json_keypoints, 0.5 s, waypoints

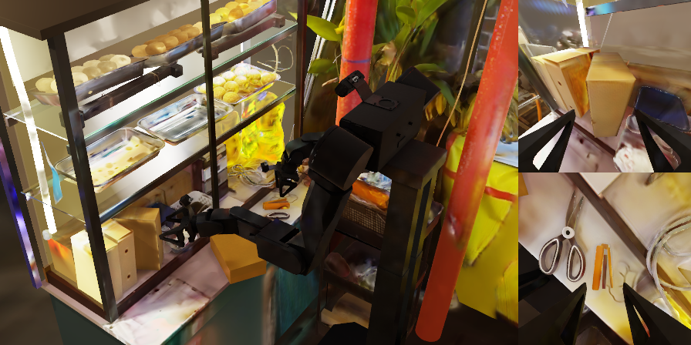R 459 -237 37, 20 20 -96, 74 -67 2, 54. L 545 268 151, 84 50 -22, 51 -86 -4, 90. Camera -543 1277 1355, 49 -67 -56, -81 -59 0
{"right": {"points": [434.0, -261.0, 151.7, 431.0, -211.7, 36.2, 486.0, -261.9, 37.3]}, "left": {"points": [444.1, 207.3, 177.5, 572.4, 220.2, 149.4, 516.8, 314.8, 153.3]}}

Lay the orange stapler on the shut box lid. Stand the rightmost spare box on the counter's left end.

{"right": {"points": [446.6, -250.9, 99.0, 441.5, -201.8, -16.5, 495.7, -251.9, -16.5]}, "left": {"points": [488.9, 229.8, 172.5, 617.5, 240.2, 144.5, 563.5, 336.2, 149.0]}}
